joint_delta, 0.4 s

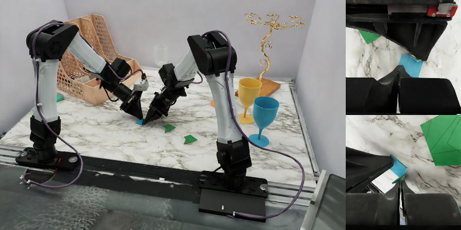R joints 38 118 68 -13 -29 46, 269 39 19, 0 64 -77, -3 -77 -64, 0. L joints -23 106 53 -9 46 54, 298 70 21, 0 -79 -62, -100 -1 1, 0. Camera -641 -243 687, 81 16 -56, 19 -98 0

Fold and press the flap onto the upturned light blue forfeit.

R502505521491516491500 L500502493506497492500
